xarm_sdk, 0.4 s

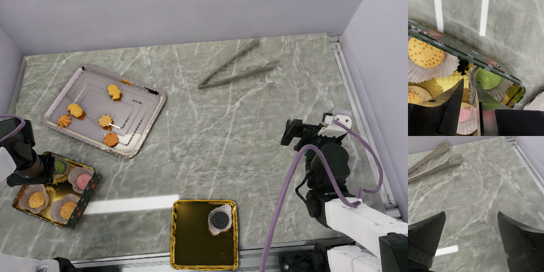R 344 -317 118, 97 -16 -18, -18 -98 -8, 83. L 281 409 32, 3 38 -93, 100 4 5, 22. Camera 47 -30 790, 39 -1 -92, -7 -100 -2
right.set_servo_cartesian([343.8, -316.6, 117.9, -156.5, -78.4, -33.5])
right.set_gripper_position(850)
left.set_servo_cartesian([280.7, 409.2, 32.4, 177.0, -21.9, 93.3])
left.set_gripper_position(227)

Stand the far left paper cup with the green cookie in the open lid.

right.set_servo_cartesian([343.8, -316.6, 117.9, -156.3, -78.5, -33.7])
left.set_servo_cartesian([281.9, 409.2, 32.5, 177.0, -21.9, 93.3])
left.set_gripper_position(29)
